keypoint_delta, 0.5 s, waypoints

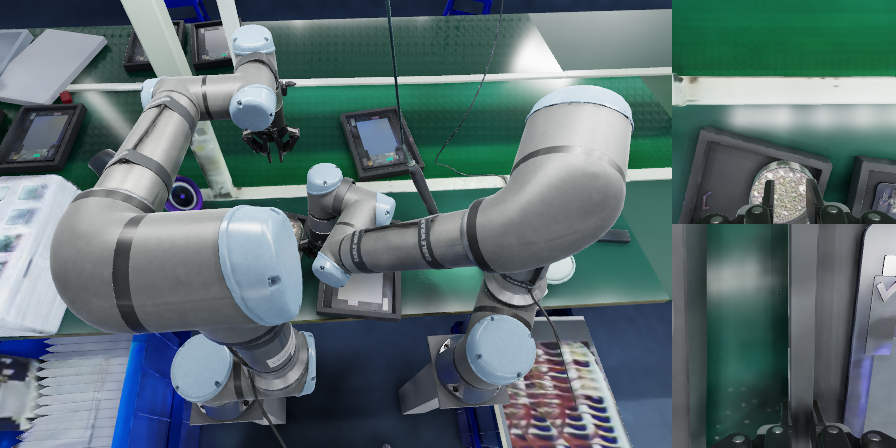R -29 908 430, -2 98 -18, 100 0 -9, 15. L -151 703 629, 0 100 -1, 100 0 6, 25. Camera 936, 0 85 52, 100 0 0

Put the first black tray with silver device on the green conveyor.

R511456500522500499492498498 L500500500495500500504500500
